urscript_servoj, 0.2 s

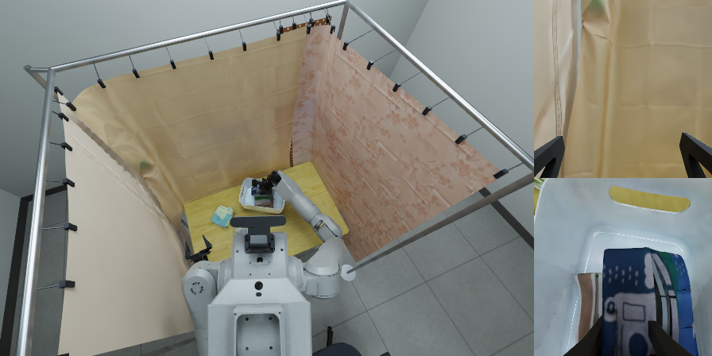R joints -34 -23 47 83 16 -35 72, 586 17 133, -2 50 -86, 100 -1 -2, 30. L joints -59 -10 14 -131 6 -40 -5, 231 357 305, 86 34 38, 37 -93 0, 89. Camera -101 -38 1531, 49 1 -87, -2 -100 -2
servoj([-0.5946, -0.4056, 0.8181, 1.4456, 0.2804, -0.6028, 1.2555]) # right
rq_move(171) # right
servoj([-1.0332, -0.1664, 0.2526, -2.2910, 0.1118, -0.7001, -0.0819]) # left
rq_move(3) # left

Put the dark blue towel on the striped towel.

servoj([-0.5406, -0.4340, 0.8168, 1.5238, 0.2774, -0.6372, 1.2509]) # right
rq_move(182) # right
